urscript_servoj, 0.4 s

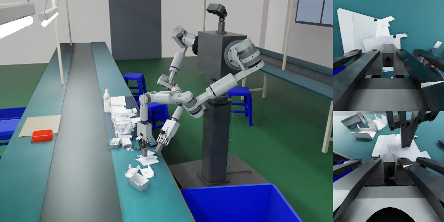R joints 134 -107 -145 -59 -8 59 69, 403 123 39, 63 37 -68, 34 -92 -19, 0. L joints 30 96 -21 -44 -56 76 -85, 481 104 20, 1 -1 -100, 36 -93 1, 0. Camera 924 1745 915, -31 -89 -34, -94 33 0
servoj([2.3412, -1.8757, -2.5226, -1.0342, -0.1332, 1.0258, 1.2120]) # right
rq_move(255) # right
servoj([0.5163, 1.6787, -0.3651, -0.7677, -0.9836, 1.3212, -1.4844]) # left
rq_move(255) # left

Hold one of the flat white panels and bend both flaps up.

servoj([2.4516, -1.9189, -2.5241, -0.9396, 0.0392, 1.1114, 0.9419]) # right
servoj([0.5130, 1.6870, -0.3618, -0.7473, -0.9883, 1.3208, -1.4755]) # left
